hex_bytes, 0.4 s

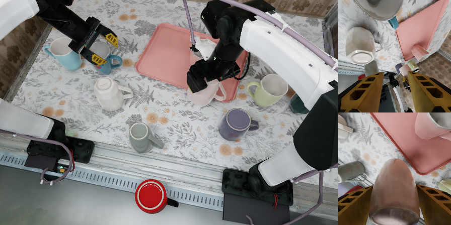R 108 548 339, -17 98 1, 86 15 49, 74. L -173 510 418, 55 83 -1, 58 -38 72, 45. Camera 701, 0 91 41, 100 0 0

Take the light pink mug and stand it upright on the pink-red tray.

873729719AA69AA9A8A426D68B08255B66AFA75825
